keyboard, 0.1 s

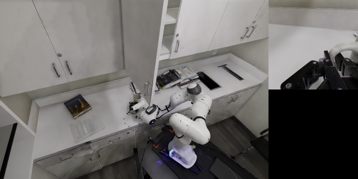R -37 1121 920, -58 19 79, 81 -1 59, 17. Camera 1185, 0 71 71, 100 0 0

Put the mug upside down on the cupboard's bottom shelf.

> d1 r4 s1 x16
